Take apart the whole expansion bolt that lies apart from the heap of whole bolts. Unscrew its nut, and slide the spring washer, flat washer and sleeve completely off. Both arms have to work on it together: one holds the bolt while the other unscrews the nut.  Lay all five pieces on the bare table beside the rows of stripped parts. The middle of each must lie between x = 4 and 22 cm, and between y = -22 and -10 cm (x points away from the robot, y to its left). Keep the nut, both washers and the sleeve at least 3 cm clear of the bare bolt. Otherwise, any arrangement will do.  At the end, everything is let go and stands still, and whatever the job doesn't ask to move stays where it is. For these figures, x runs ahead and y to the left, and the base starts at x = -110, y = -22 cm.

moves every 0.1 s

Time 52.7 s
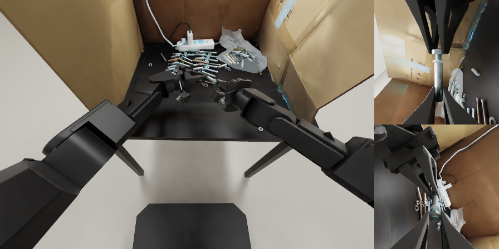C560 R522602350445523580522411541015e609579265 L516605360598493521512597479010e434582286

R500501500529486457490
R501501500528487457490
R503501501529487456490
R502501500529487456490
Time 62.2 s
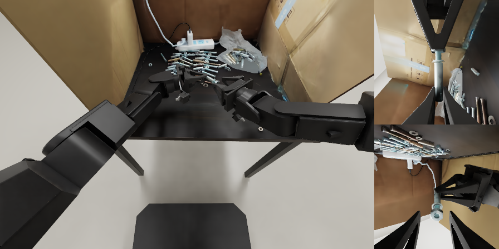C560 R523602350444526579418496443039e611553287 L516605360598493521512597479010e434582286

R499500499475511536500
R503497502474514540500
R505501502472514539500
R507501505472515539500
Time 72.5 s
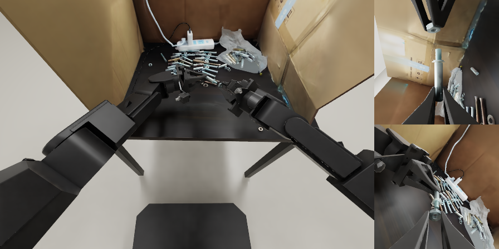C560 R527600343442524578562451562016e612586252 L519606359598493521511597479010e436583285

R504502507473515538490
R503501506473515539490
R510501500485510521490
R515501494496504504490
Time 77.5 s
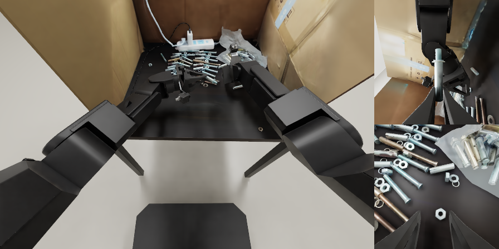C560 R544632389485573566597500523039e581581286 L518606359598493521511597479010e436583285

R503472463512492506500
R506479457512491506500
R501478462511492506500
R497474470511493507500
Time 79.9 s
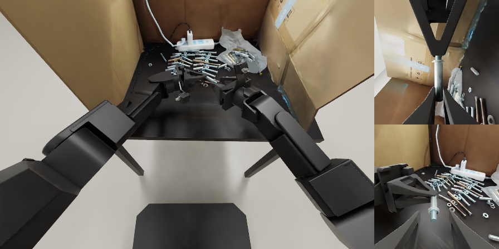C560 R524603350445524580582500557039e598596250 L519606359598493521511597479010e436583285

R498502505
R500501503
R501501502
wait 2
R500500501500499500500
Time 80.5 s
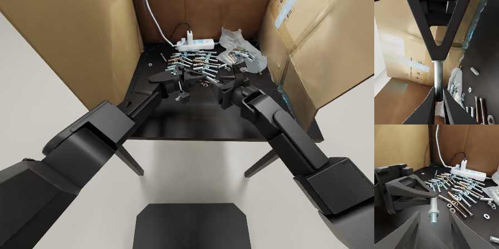C560 R524604351444524579582500557039e597596251 L519606359598493521511597479010e436583285

R499501501499497500500
hold
R502501501
R502501500
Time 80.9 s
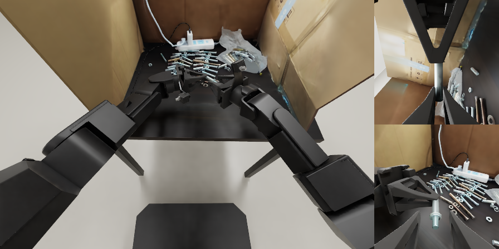C560 R523603352443524578581500559039e597596252 L519606359598493521511597479010e436583285

R502502500
R502501500
R502502500
hold
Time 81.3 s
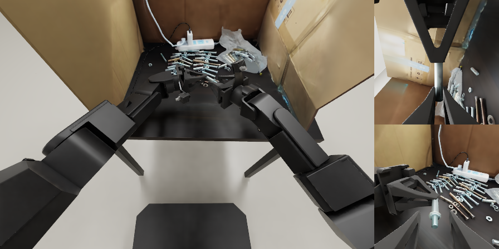C560 R523603352443524578581501559039e597596252 L519606359598493521511597479010e436583285

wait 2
R501501499500502499500
R501501498500504499500
R498499497
R497500496
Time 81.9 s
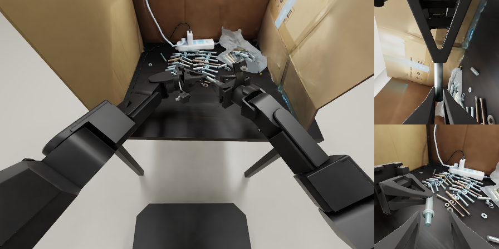C560 R525604353446526580583500556039e597596252 L519606359598493521511597479010e436583285

R496499496
R496499496
R496499496
R496499498
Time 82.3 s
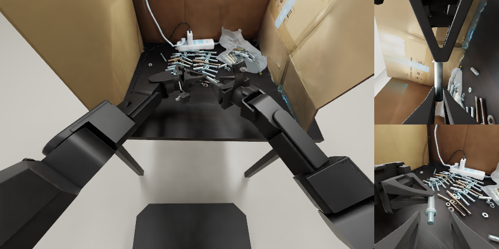C560 R524604352445526580583500556039e597596251 L519606359598493521511597479010e436583285

R498498499
hold
hold
hold
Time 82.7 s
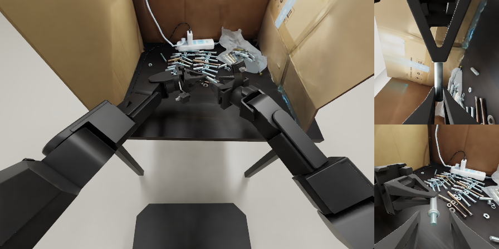C560 R524604351445525580583500557039e596596251 L519606359598493521511597479010e436583285

hold
R500501500500500500468
R500501500500500500468
R500500500500500500482
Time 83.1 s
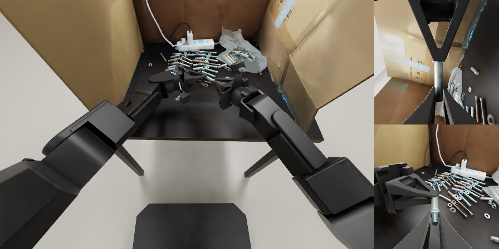C560 R523604351445525580582500557012e596597251 L518606359598493521511597479010e436583285

hold
hold
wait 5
R504499496
R507497491
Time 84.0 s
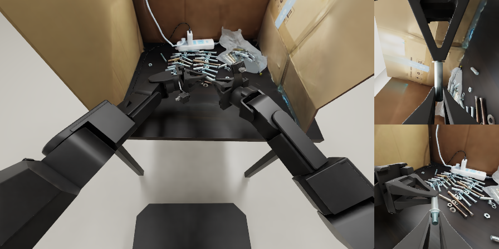C560 R524604351445525580583500557012e597597250 L518606359598493521511597479010e436583285

R509496487
R510496485
R511495486
R511494486
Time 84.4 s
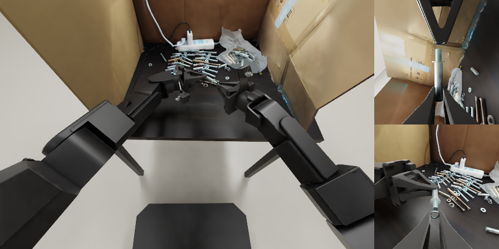C560 R527603346445526580582500557012e600596246 L518606359598493520511597479010e436583285

R513494488
R515495488499500500490
R519507502495503498490
R521515515493505497504
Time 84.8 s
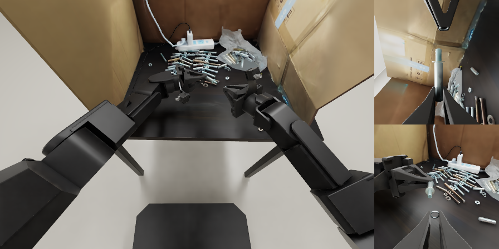C560 R532604343447530579583501555012e604595243 L518606359598493520511597479010e436583285

R515513517494504498500
R516514523494506497490
R516517527492506497490
R517521530491506497504
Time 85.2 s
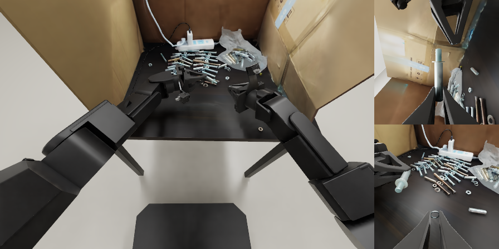C560 R539611351455541579587501549012e603594248 L518606359598493520511597479010e436583285

R514521532491507497500
R512522532490508497490
R510521531490507497490
R507520532490507496504
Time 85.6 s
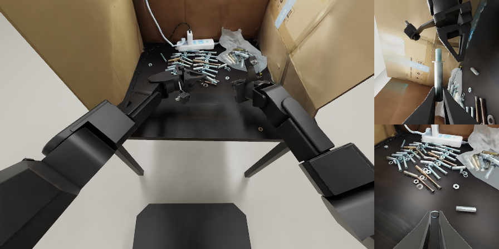C560 R545619363466554577592503539012e598593258 L518606359598493520511597479010e436583285

R505522533489508495500
R500519529491506496490
R499518530491506496490
R502519529490507495504
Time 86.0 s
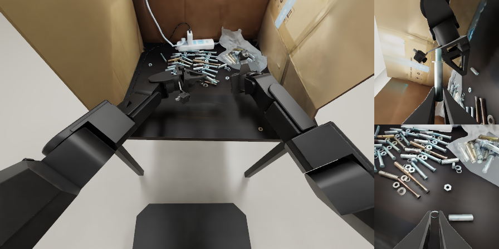C560 R546626374476565572596502529012e591590269 L518606359598493520511597479010e436583285

R500516528491507496500
R498509518495504497490
R500512512496502498490
R501514510497502498504
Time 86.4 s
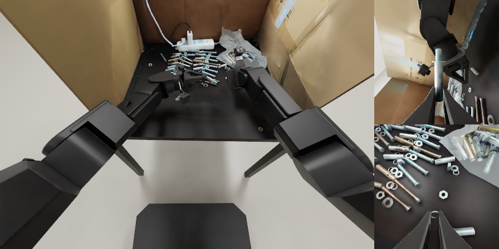C560 R546630381483571568597501523012e585587277 L518606359598493520511597479010e436583285

R501512512497502498500
R497507511498501498490
R499506510
R499505507499501499504
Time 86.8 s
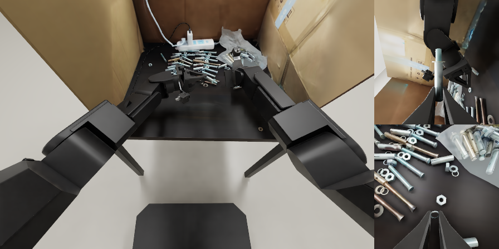C560 R546634384485573566598500521012e582585281 L518606359598493520511597479010e436583285

R500507504
R498506503499500500490
R499504503
R499502503500499499504
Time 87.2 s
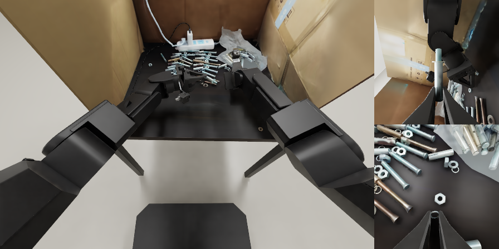C560 R546637384486574565598500521012e581585282 L518606359598493520511597479010e436583285

R498501503
R498500503501500500521
R498499503500500500521
R497498503500499500514
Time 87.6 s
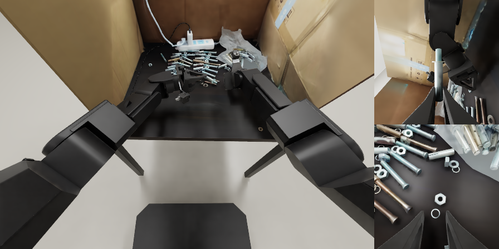C560 R546637384486574566598500521030e581585282 L518606359598493520511597479010e436583285

R498498503
R499497503
R498499502
R498499501
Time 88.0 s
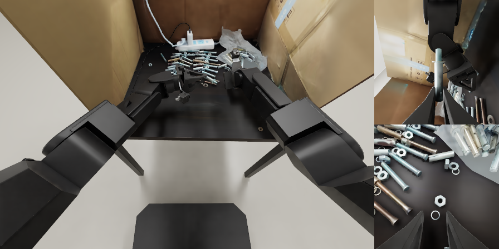C560 R546637385486574566598500521031e581584283 L518606359598493520511597479010e436583285

hold
hold
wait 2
R500491496501500500509
R500481492502499501509
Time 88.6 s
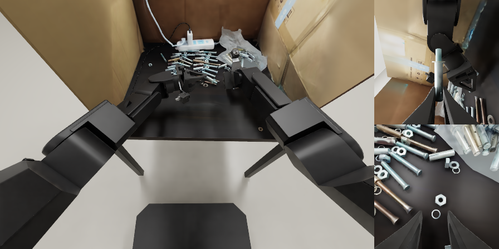C560 R545635384486574565598500522037e582585281 L518606359598493520511597479010e436583285

R498471479508494504505
R504473465512492505500
R507480458511492506500
R504480461511492506500
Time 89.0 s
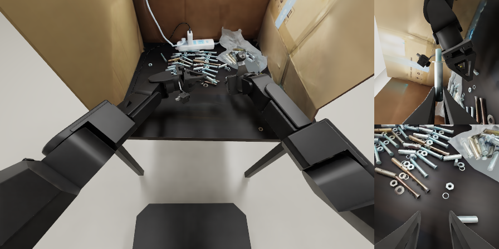C560 R544627372474565572595502533039e592590268 L518606359598493520511597479010e436583285

R500477474511493505500
R497474470512493505500
R495472462513491506500
R489470454513490507500
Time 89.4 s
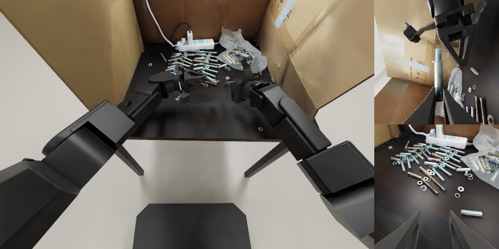C560 R541617360460549577590503544039e599593256 L518606359598493520511597479010e436583285

R487468456514491506500
R479462459515491506500
R477463460514491506500
R481473473511493504500
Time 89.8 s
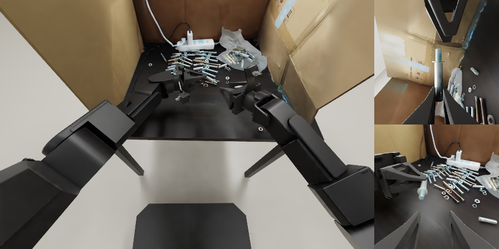C560 R531605345446530579583502556039e603595245 L518606359598493520511597479010e436583285

R487484485507496502500e497505489
R490495502503498500500e491505501
R489502509
R492503510
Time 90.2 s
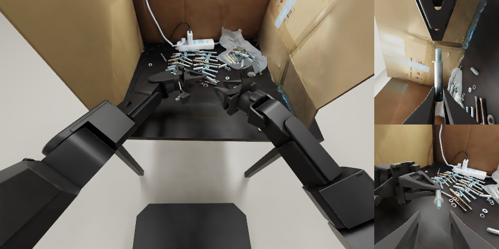C560 R526602345443525578581500559039e600597245 L518606359598493520511597479010e436583285

R497504512
R497505510
R495506509
R497504506
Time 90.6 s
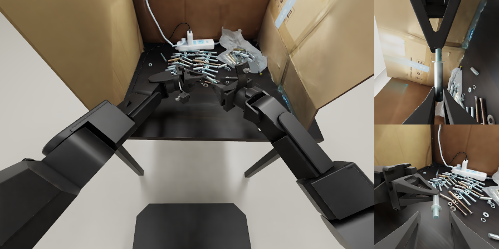C560 R525602349444525579581500558039e598597248 L518606359598493520511597479010e436583285

R498504505
R497504506
R496503507
R496503507
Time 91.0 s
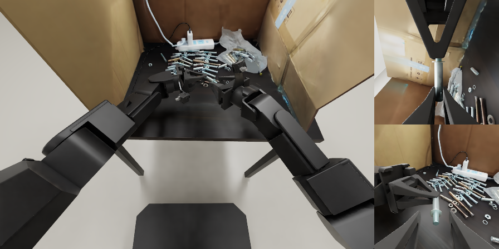C560 R523603351444525579581500558039e596597250 L518606359598493520511597479010e436583285

R498504506
R499503503
R501503501
R501502501
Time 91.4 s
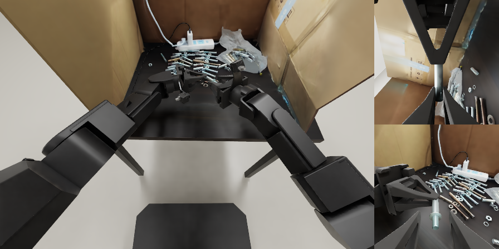C560 R523604352444525579581500558039e595597251 L518606359598493520511597479010e436583285

R501502501
hold
hold
hold
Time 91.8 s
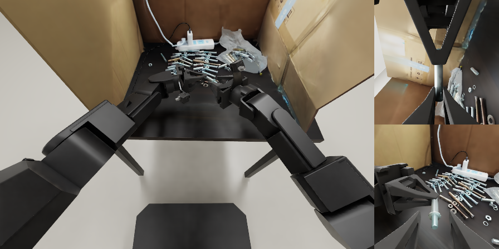C560 R523604352444525579581500558039e595597251 L518606359598493520511597479010e436583285

R500500500501500500468
R500500500501500500468
R500502499500500500482
R500502499500500500493
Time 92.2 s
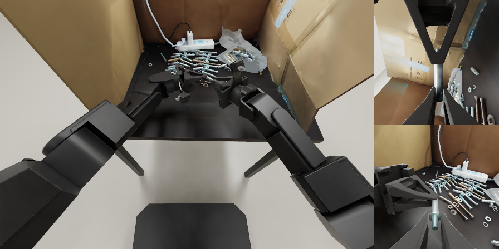C560 R523604352444525579581499558015e596597251 L518606359598493521511597479010e436583285

R500502499500500500493
R500501499500500500493
R500501499
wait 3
R504499495
R508497489
R511496485
R513496482
R513496482
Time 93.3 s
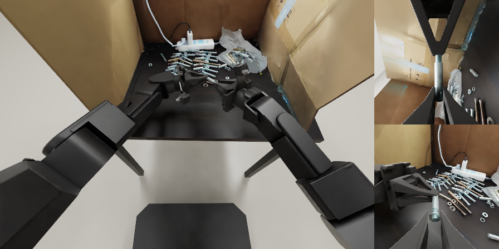C560 R525603348444525579581498558015e598597248 L519606358598493519511597479010e436583285

R513494482 L499501502
R515497482498501500490 L498501503
R517494486 L498500502
R520502501496504499490 L499499502
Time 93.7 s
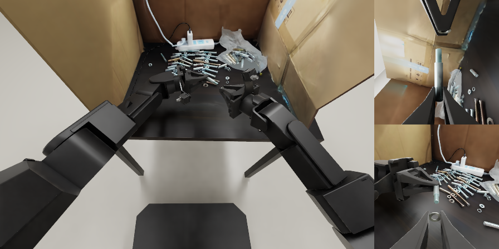C560 R530604343445528579582500557015e602596243 L519606359598493520511597479010e436583285

R524514514492506497490
R516509514495505498490
R518512520494506498490
R518516524492506497490
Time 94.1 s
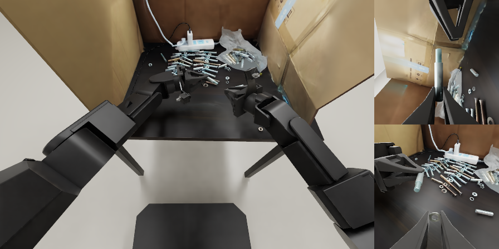C560 R536610347451539578585501552015e602595245 L519606359598493520511597479010e436583285

R520519529491508497490
R516518530491508497490
R513520529490508497490
R510516526492508497490
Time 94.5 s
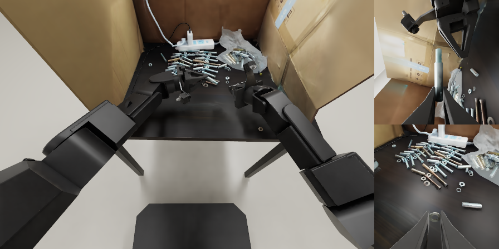C560 R542618358463551577591503542015e598595253 L519606359598493520511597479010e436583285

R507516527491508497490
R504520529489508496490
R502514526492507496490
R501513526492507496490
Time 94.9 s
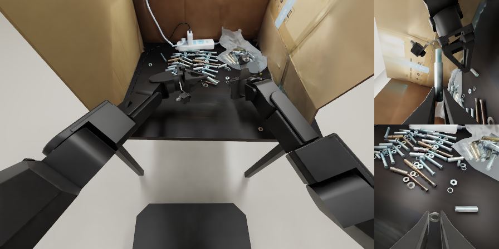C560 R544624367474563573595502532015e592593263 L519606359598493520511597479010e436583285

R500516524491508496490
R498513524492507497490
R498511519495504498490
R502513514496503498490
